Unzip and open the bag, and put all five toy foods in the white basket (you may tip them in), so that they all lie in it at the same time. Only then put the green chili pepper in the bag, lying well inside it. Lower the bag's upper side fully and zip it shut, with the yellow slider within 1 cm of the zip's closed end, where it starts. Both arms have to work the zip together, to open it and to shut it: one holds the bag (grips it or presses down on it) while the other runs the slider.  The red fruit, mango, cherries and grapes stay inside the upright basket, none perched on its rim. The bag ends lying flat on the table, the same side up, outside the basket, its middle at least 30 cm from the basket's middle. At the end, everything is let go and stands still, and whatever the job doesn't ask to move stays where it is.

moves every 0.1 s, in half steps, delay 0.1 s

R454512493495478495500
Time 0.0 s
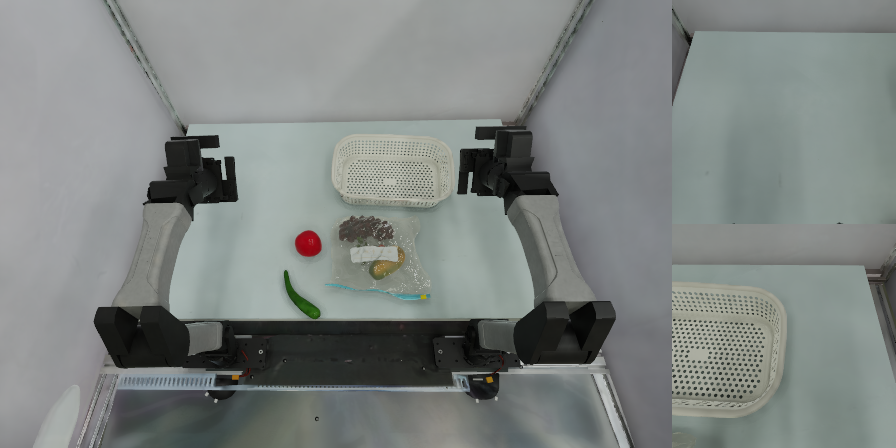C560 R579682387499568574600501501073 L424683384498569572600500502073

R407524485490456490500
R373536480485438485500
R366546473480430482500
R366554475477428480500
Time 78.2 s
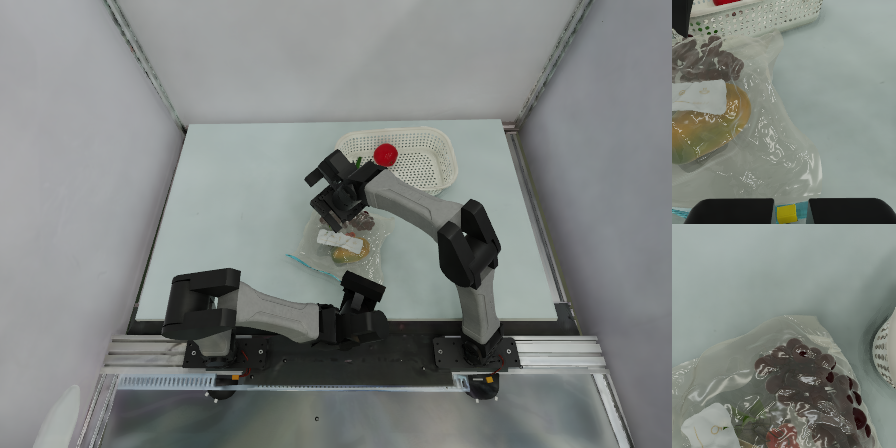C560 R498713379468590529569501573073 L514725331535551578591502459000

R503522493493498497500
R502522491493498497500
R503522493493498497500
R503522493493498495500 L496498491498500500518
R502522491493498497500 L492496481498500500518
R503522493493498497500 L488492472500500500525
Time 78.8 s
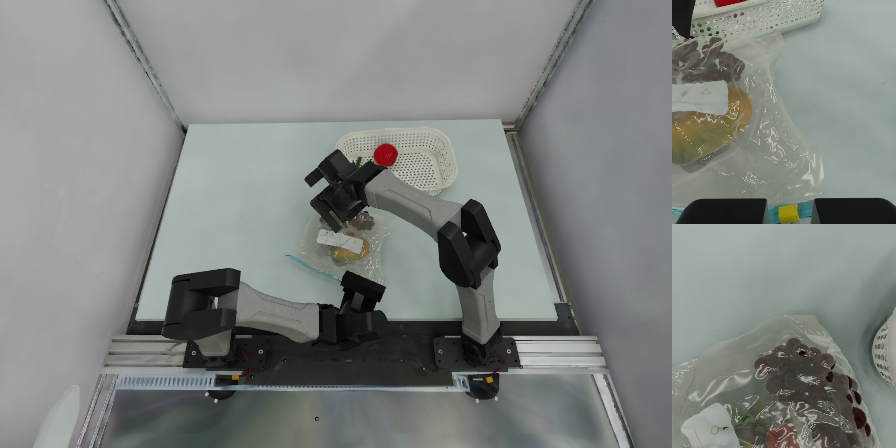C560 R498713379468590529569501573073 L513725332534551579591503459012

R502522491493498497500 L491488467497500495507
R502522491493496497500 L492488463495502495505
R502522491493496497500 L497494468493504495500
R503522493493498495500 L494494462491506496508
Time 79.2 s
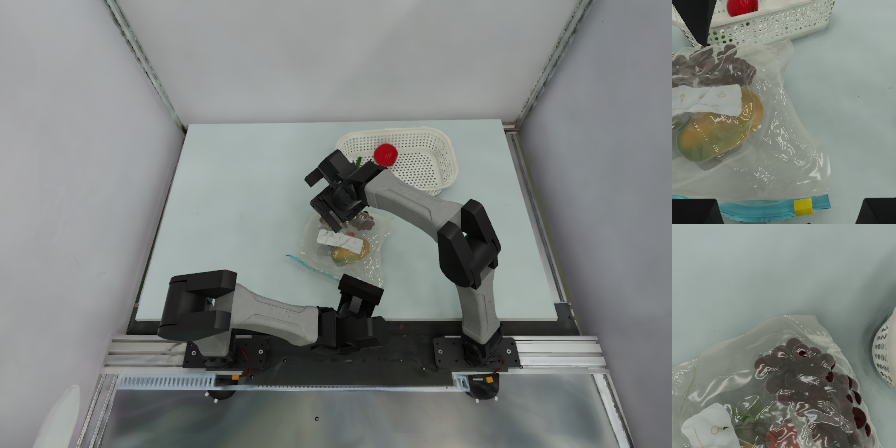C560 R498713379468590529569501573073 L512722330531548582593504462027

R503522493493498497500 L486494454489506498509
R503522493493498497500 L489496457489506498505
R502522491493496497500 L499500465491506494500
R502522491493498497500 L499506476491506496500
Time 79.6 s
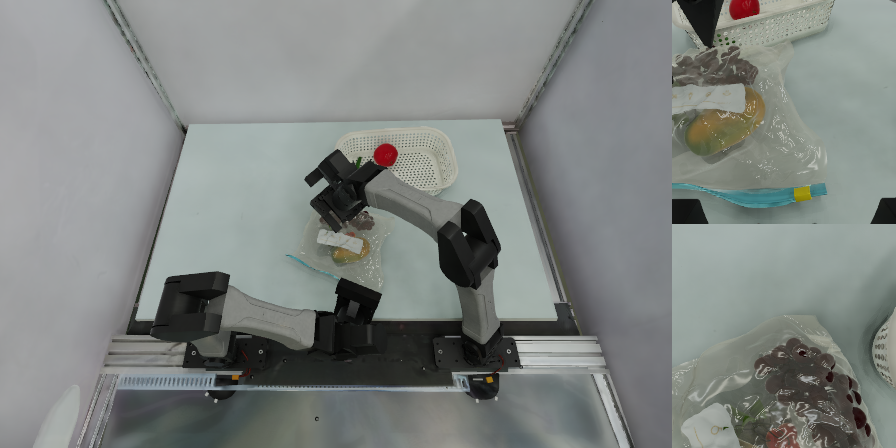C560 R498713379468590529569501573073 L510720327532548582593503462037

R502522491493498495500 L497510476490506500500
R503522493493498495500 L497512476490508500500
R503522493493498497500 L497512476490508500500
R503522493493498497500 L495512478490508502500
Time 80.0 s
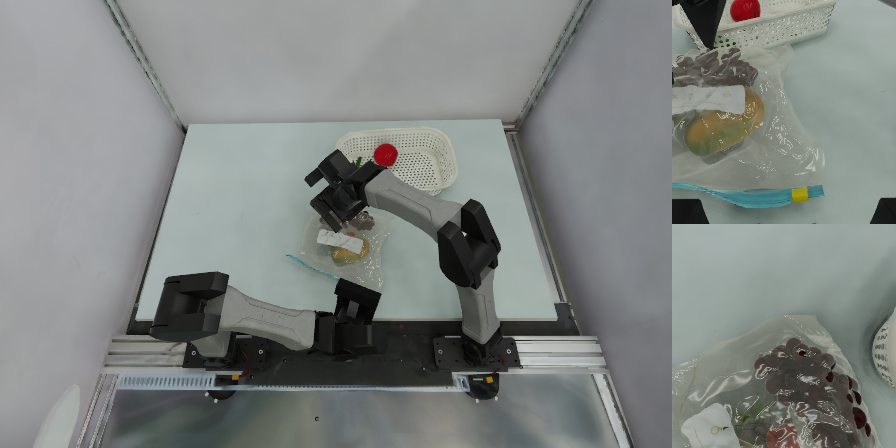C560 R498713379468590529569501573073 L511719327532548582593502462037

R503522493493498497500 L494514483493506504500
R502522491493496497500 L492516489495504505500
R502522491493496495500 L491514494
R503522493493498497500 L489512498
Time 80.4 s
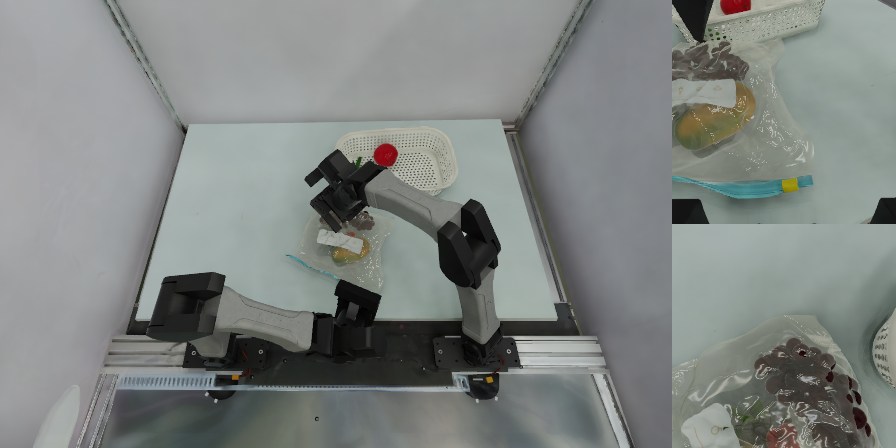C560 R498713379468590529569501573073 L511720324535551579592500460037

R503522493493498497500 L492510500
R503522493493498495500 L494504501
R502522491493496495500
R503522493493498497500
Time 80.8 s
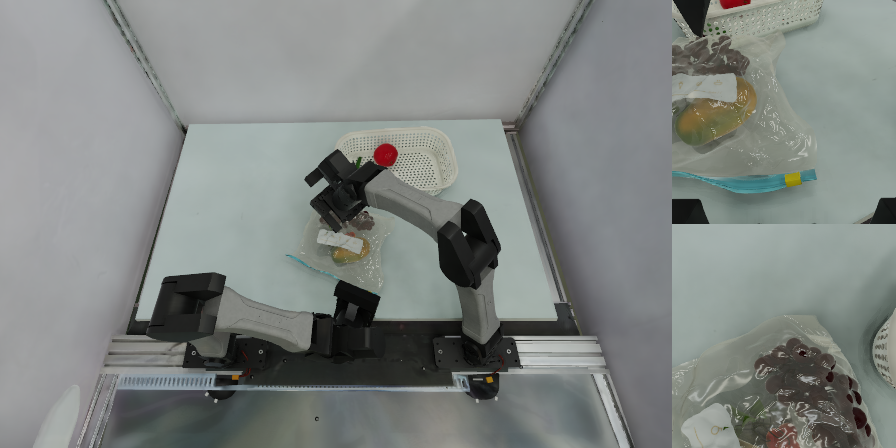C560 R498713379468590529569501573073 L510721324534551579591501459037

R503522493493498497500
R503522493493498495500
R502522491493498495500
R503522493493498497500 L506504511500496500500
R503522493493498497500 L514508519
R503522493493496495500 L522512526500494500493
R503522493493496495500 L529516529500492500493
R503522493493498497500 L525514523
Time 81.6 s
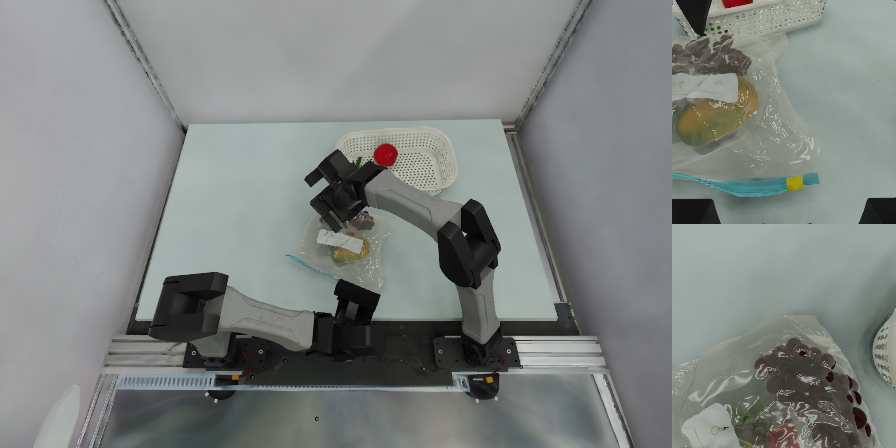C560 R498713379468590529569501573073 L510723326532552580592502462027

R503522493493498497500 L528502515
R503522493493496495500 L526494509
R503522493493496495500 L528494515
R503522493493498497500 L531494520
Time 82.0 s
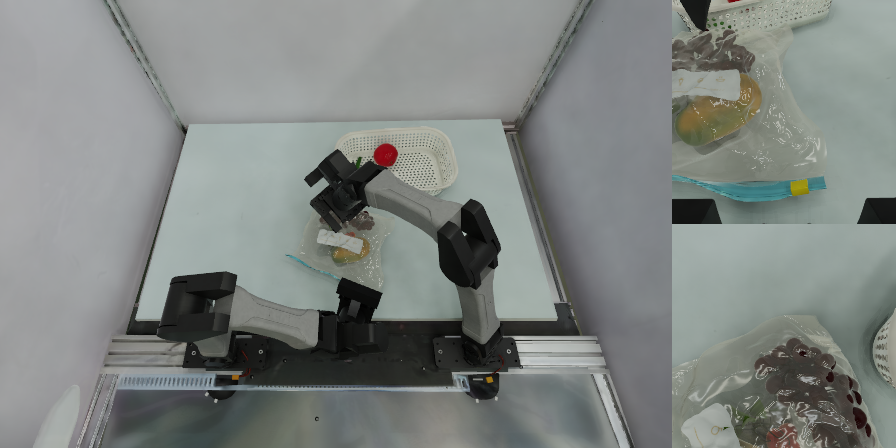C560 R498713379468590529569501573073 L512724328531551580593502463029

R503522493493498497500 L523496522
R503522493493496495500 L519500521
R503522493493496495500 L515500515
R503522493493498497500 L517500515
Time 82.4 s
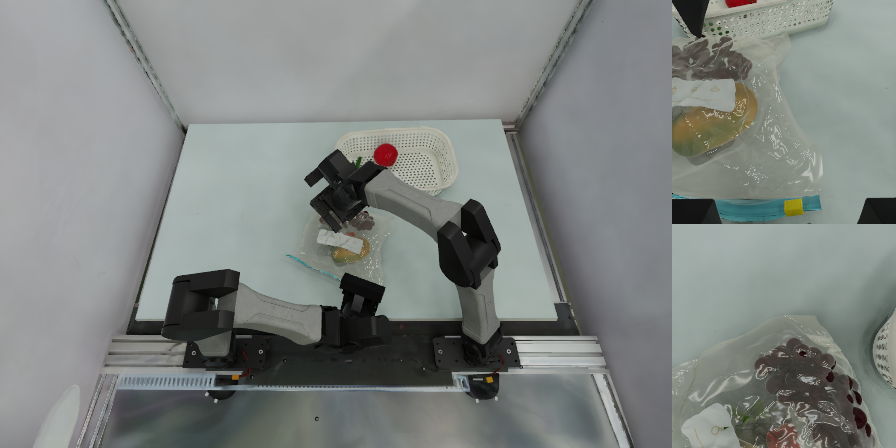C560 R498713379468590529569501573073 L513723330531551580593501463029

R503522493493498497500 L520498516
R503522493493498495500 L520498516
R503522493493498495500 L515500511
R503522493493498497500 L514500507
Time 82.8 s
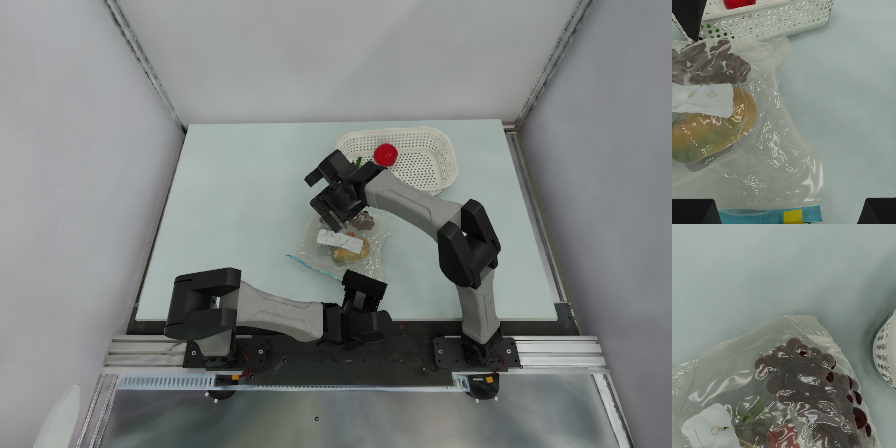C560 R498713379468590529569501573073 L514723332531552580593501463029

R503522493493498497500 L512500508500500500493
R503522493493496495500 L512500510500500500493
R503522493493498495500 L514498509502500500487
R503522493493498495500 L512498510502500500490
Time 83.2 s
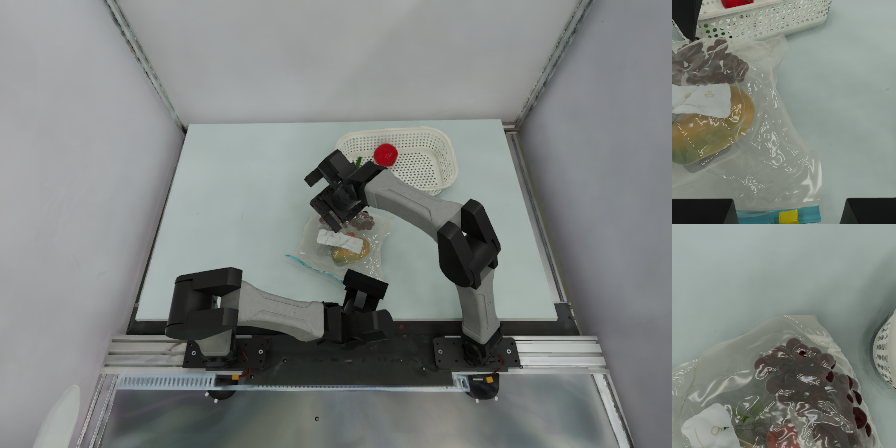C560 R498713379468590529569501573073 L515724332532552579593501462014

R505522493493498495500 L506496509502498500491
R505520493495498497500 L502496508502498500493
R505520493495496497500 L502496508502498500495
R504522491493498495500 L502496508502498500495
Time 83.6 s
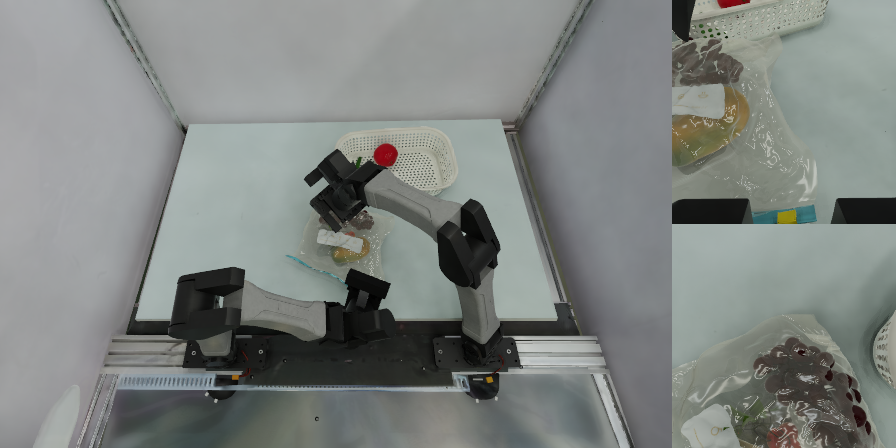C560 R498713380468590529569501573073 L516724332532552579592501462012

R504522491493498495500 L502496508
R504522491493498497500 L499496506
R504520491493496497500 L499498504
R504522491493496495500 L499496504
R504522491495498495500 L499498504
R505520493495498495500 L499498504
R504520491493498495500 L498498502
R504522491493498495500 L498498502
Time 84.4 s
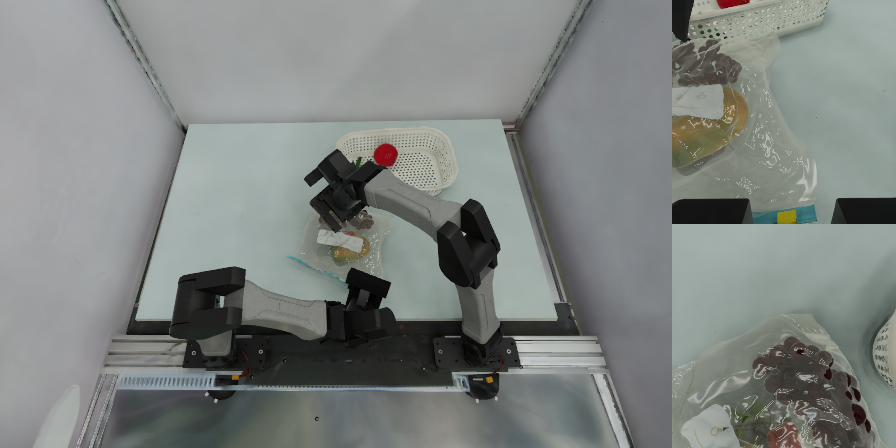C560 R498713380468590529569501573073 L516724333532552579593501462012

R504520491493496497500 L498498502
R504520491493496497500 L498498502
R504522491493498495500 L498498502
R505522493495498495500 L498498502
R505522493495498495500 L498498502
R504520491493496497500 L498498502
R504522491493496495500 L489498506
R504522491493496495500 L481498508
R504522491495498495500 L466498513
R504522491493498495500 L452500514
R504522491493498497500 L442500516
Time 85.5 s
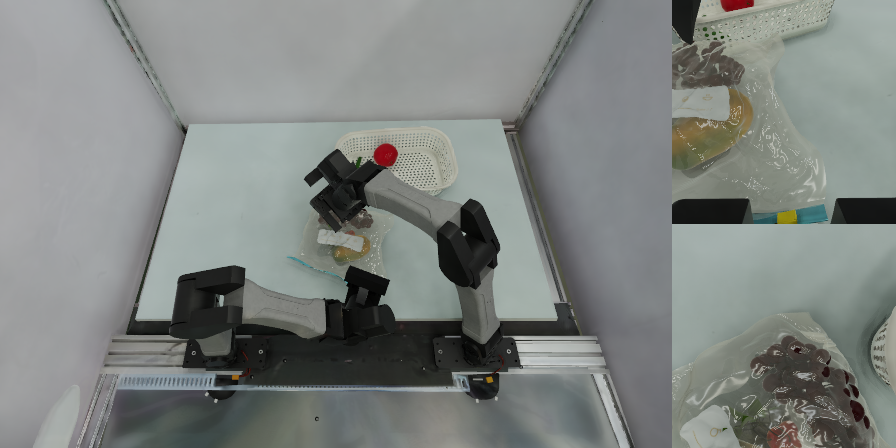C560 R498713380468590530569501573073 L514724335531551580593501463012

R504522489493496497500 L438498517
R506522489493496495500 L429500521
R507522486493496495500 L426498526
R509522486491496494500 L426498526
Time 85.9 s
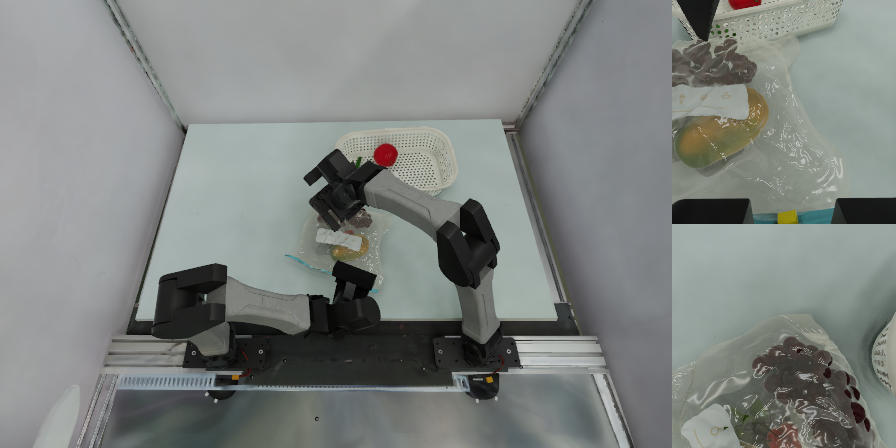C560 R497713380466589530569501573073 L507724337533552579592499462011

R511522485492498493500 L430498525
R512520487492498493500 L423498531505496505490
R515520485492498491500 L418498538507492505490
R517520484492496491500 L415496540507488505490
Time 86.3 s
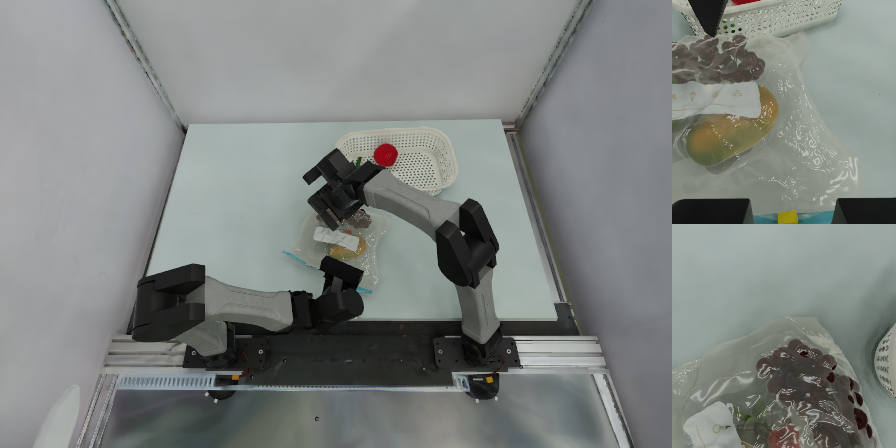C560 R496713381465588531569502572073 L502724338539554574590496456011

R521520481492496489500 L409496546509484506490
R522522479492494489500 L406496550511482506490
R526522476489494488500 L403496553514480507490
R527524474489494486500 L401496556516478507490
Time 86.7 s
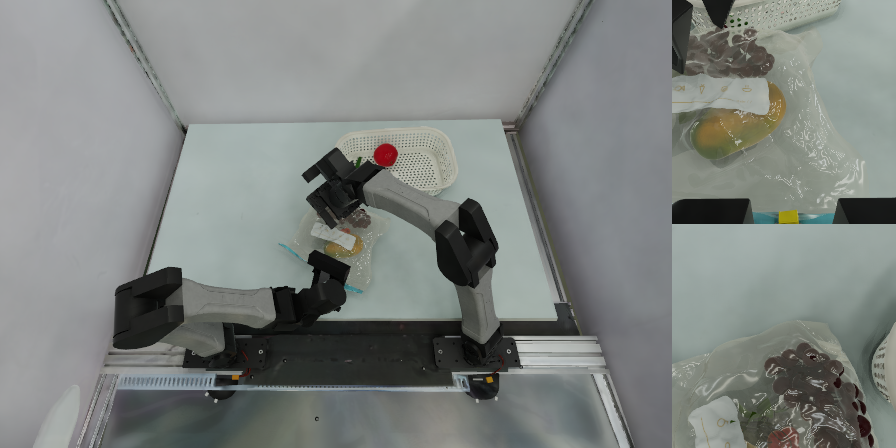C560 R495713383464587534570501571073 L496724340542556571588494452011

R528524470487494486500 L399494556516476509490
R525524472487494488500 L403494553516476507490
R523524475489494488500 L405494553514478507490
R520522479492494489500 L408494548514478507490
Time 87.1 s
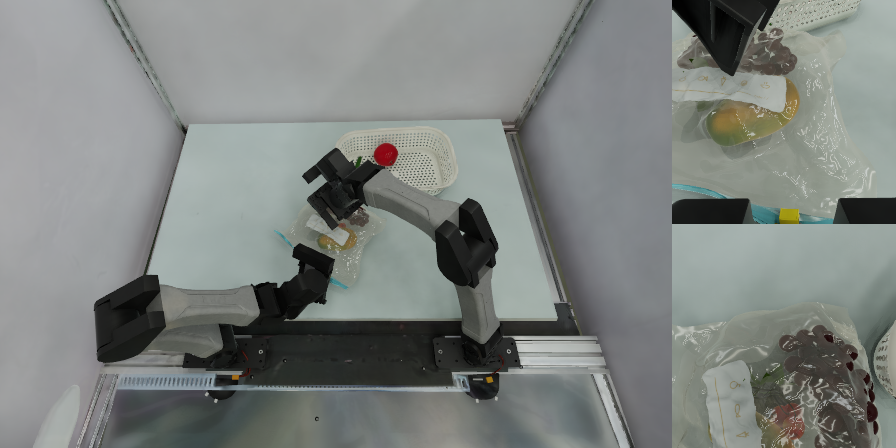C560 R496713382465588531570502572073 L487724344540556573589496454011

R517520482492496491500 L416494540511482506490
R515520483492496493500 L435498522507494503500
R515520483492498493500 L450512506
R515520483492498493500 L469526488495512503500
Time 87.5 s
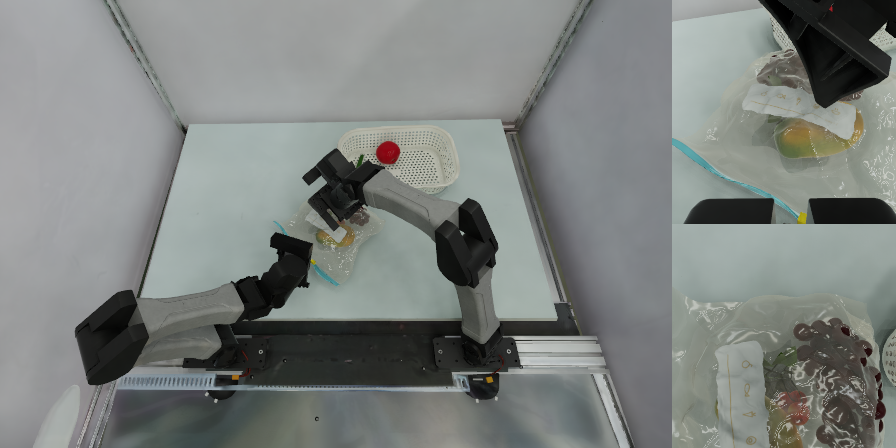C560 R496713381466589531568501573073 L474719355527548583595501469000

R515520485492498493500 L500500500500500500500
R515520483492498493500 L500500500500500500500
R515520483492498493500
R515520485492498493500 L509502492497506496500
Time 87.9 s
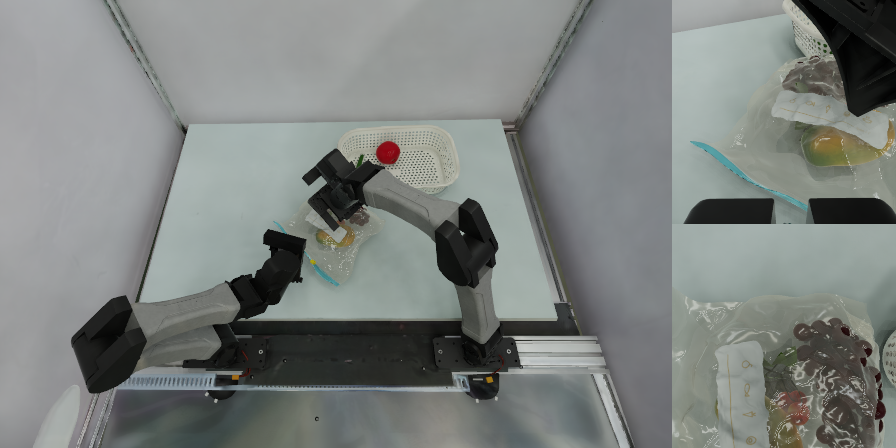C560 R496713381466589531568501573073 L469719358521547586596505474000

R515520483491498494500 L514502489497508495500
R515520483491498494500 L516502488497510495500
R513520485492498493500 L518504486497510495500
R508508490492500493500 L510494469494510493514
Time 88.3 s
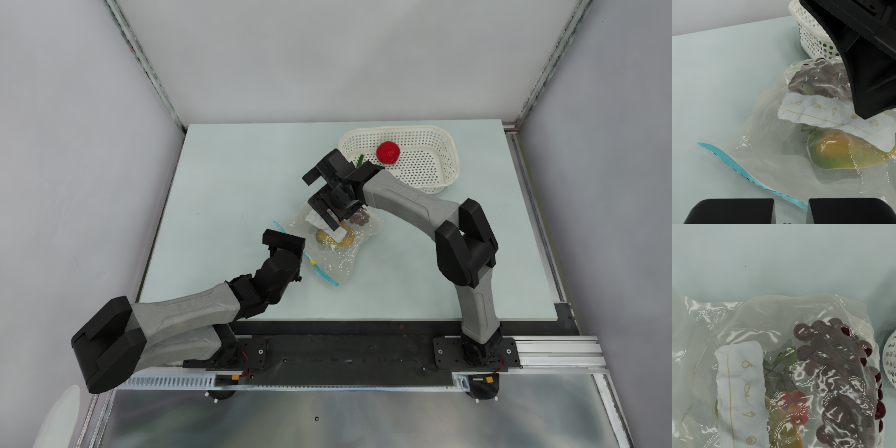C560 R496713381466589531568501573073 L468719358520546586597505475000

R505498495492500493500 L500484453495510495514
R500484500493500495500 L505482454494522493519
R495470505 L515484466494532491500
R484464510502508498500 L522498469491544494510
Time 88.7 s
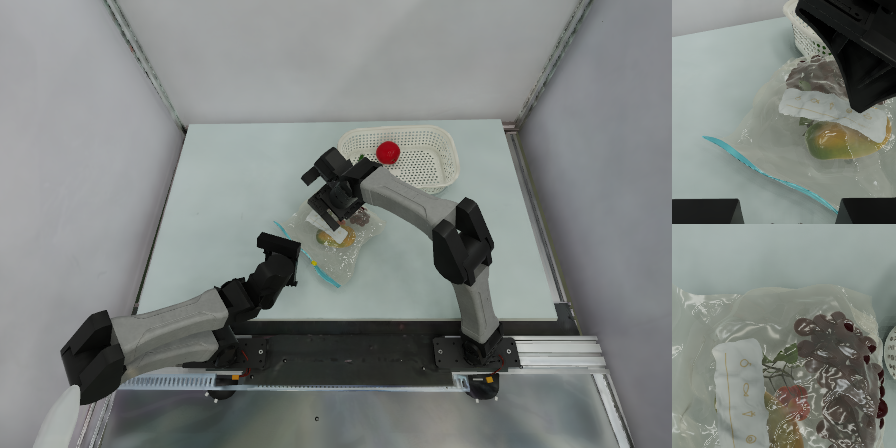C560 R497713380470592527568501573073 L467715354525546585595503470019

R468458515509516496500 L523512463488554501506
R449458521519528494500 L528520457486560503509
R434452526527536494500 L531524453484564503506
R429460531531538500500 L532528450484566503510
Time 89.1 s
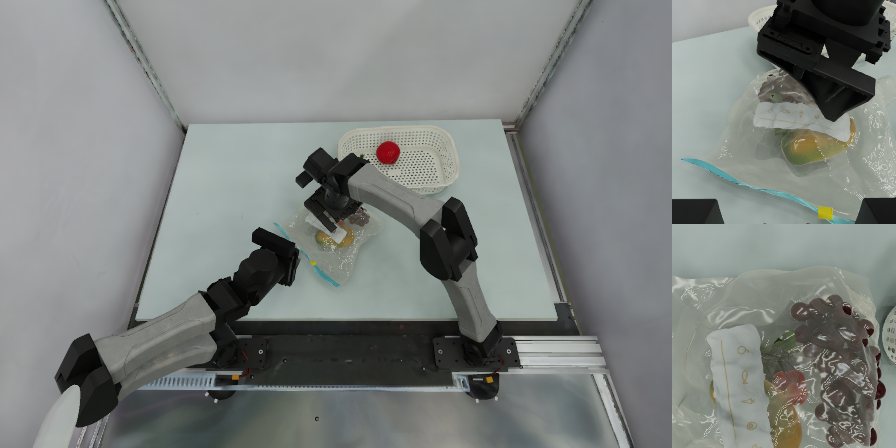C560 R497713378484595525571493570073 L469712352541547578589500454030

R431468533529536504500 L534524450484568503506
R449484531525528511500 L529520455488554501500
R461496527517522515500 L527514462490538500500
R467500525514516518500 L522510469494526499500
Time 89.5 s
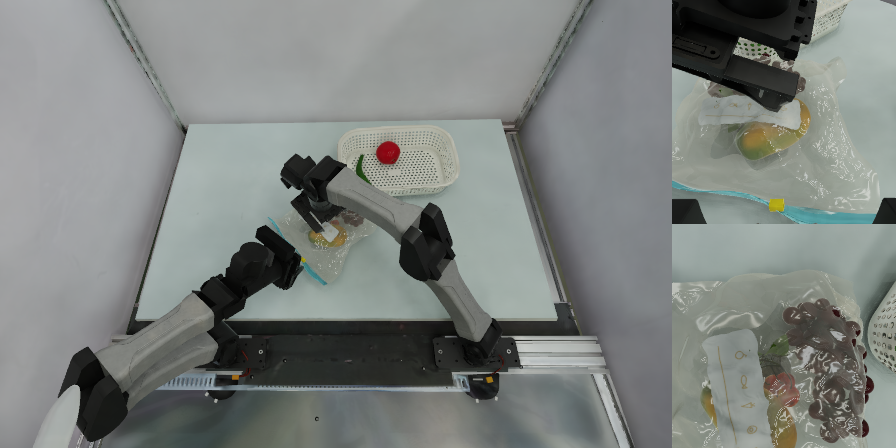C560 R491712380495594535577481562073 L471714349557551565576499435038

R475508519509512514500 L513510477494516499500
R479514517509512514500 L510510480494512499500
R479518517509512514500 L508510482494510499500
R481524514509512512500 L507508484494508499500
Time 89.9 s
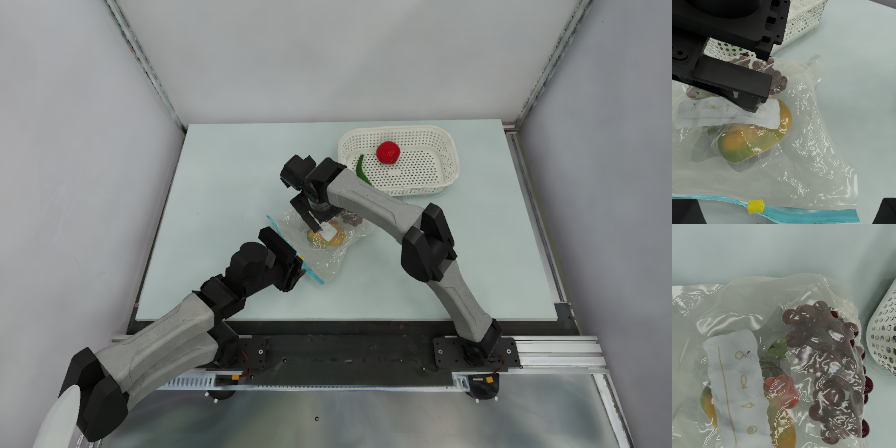C560 R491712380493593537578482560073 L473714347561551560571498430038

R482528514506510511500 L504506489
R484534513504510509500 L501506494
R484534513504510507500
R484534513504510507500
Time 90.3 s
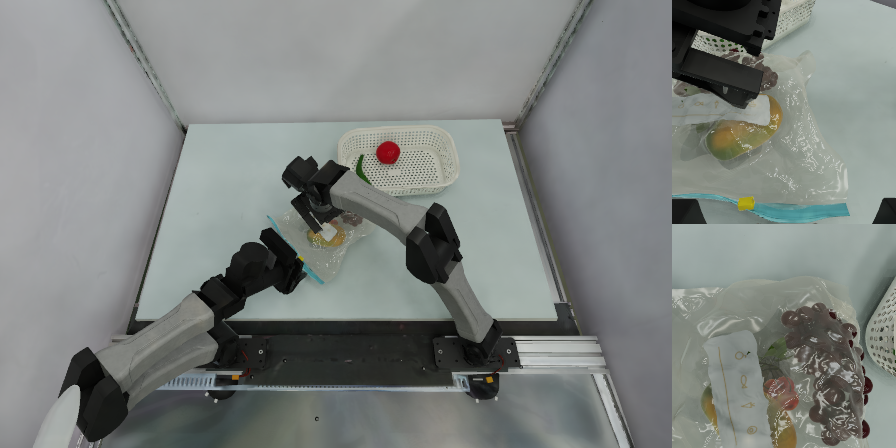C560 R491712380491592539578482560073 L473715346563552557569496428038

R484534513502510508500
R484534513501510506500
R484534513501510506500
R484534513501510506500
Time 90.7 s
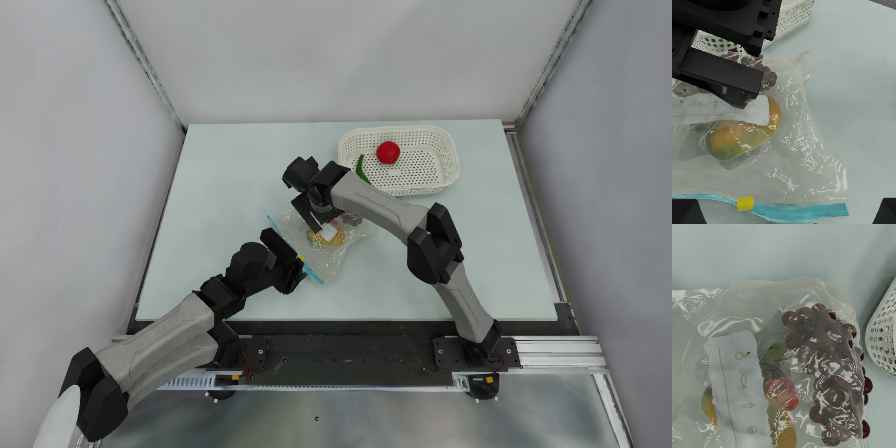C560 R491712380491591540578482559073 L473715346563552557569496428038

R484534513501510506500
R484534513501510506500
R484534513501510506500
R484534513501510506500
R484534513501510506500
R484534513501510506500
R484534513501510506500
R484534513501510506500
R488522509501510506500
R493510506501510506500
R497496505501510506500
R500482502501510506500
R496466503501510506500
R491450506502508508500
R464448516511500512500 L491504506
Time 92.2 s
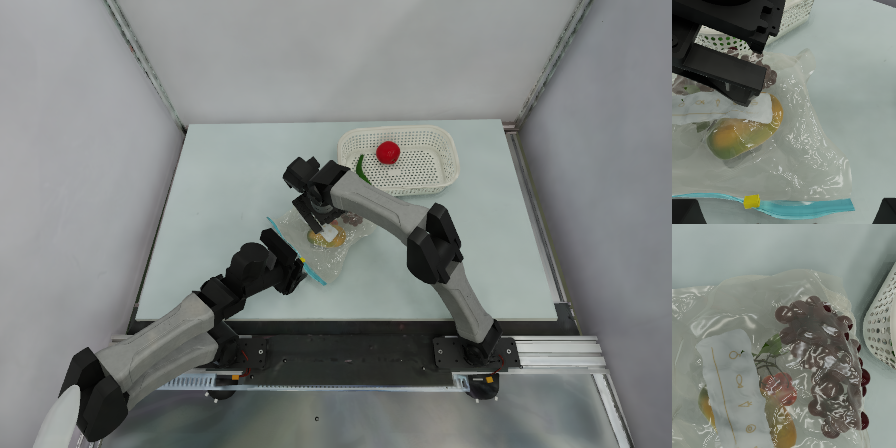C560 R493712378494592538580482557073 L473715346563553557569496428038

R440446525520494518500 L482508512502502502500
R418448529529488522500 L477512515504504501500
R407450532532486524500 L480510512504510501500
R416460530529488522500 L484508513506514499500
